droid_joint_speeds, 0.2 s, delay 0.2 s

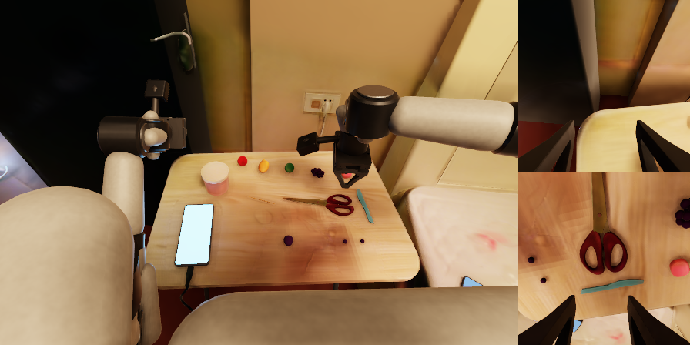R joints -57 46 -67 -121 -22 76 -82, 449 -145 108, -2 -9 -100, 98 -21 0, 42. L joints 2 15 12 -134 13 74 -9, 586 260 137, 82 -6 -57, -7 -100 0, 50. Torso joints 470. Base. Camera 62 61 532, 69 -2 -72, -2 -100 0

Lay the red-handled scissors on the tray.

done
